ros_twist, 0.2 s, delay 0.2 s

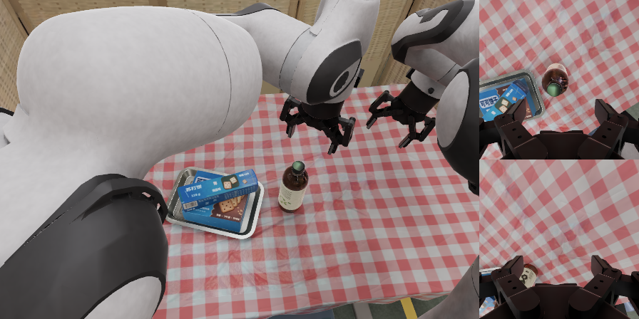R 516 -413 186, -7 31 -95, -60 -77 -21, 85. L 442 -185 279, 0 0 -100, -59 -81 0, 85. Camera 13 18 837, 58 -7 -81, -11 -99 1

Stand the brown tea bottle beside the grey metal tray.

right_twist: {linear: {x: 0.000, y: 0.000, z: 0.000}, angular: {x: 0.00, y: 0.00, z: 0.00}}
right_gripper: {position: 0.085}
left_twist: {linear: {x: 0.000, y: 0.000, z: 0.000}, angular: {x: 0.00, y: 0.00, z: 0.00}}
left_gripper: {position: 0.085}
